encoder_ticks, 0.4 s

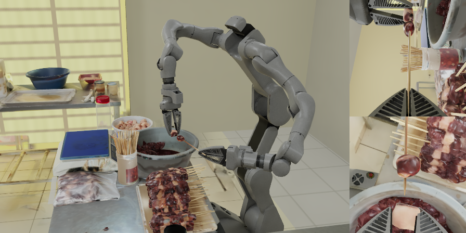R joints 56 0 -110 -84 71 -55 36, 425 159 230, -3 20 -98, 99 16 0, 33. L joints 82 50 -27 -67 90 -65 63, 384 404 225, 77 -64 -1, -1 1 -100, 2. Camera 968 1692 905, -32 -88 -34, -94 34 0
2689,2044,800,1090,2860,1425,2463,33,2981,2613,1735,1284,3071,1307,2770,2

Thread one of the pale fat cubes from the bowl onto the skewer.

2685,2062,800,1111,2861,1424,2467,30,2981,2613,1735,1284,3071,1307,2770,0
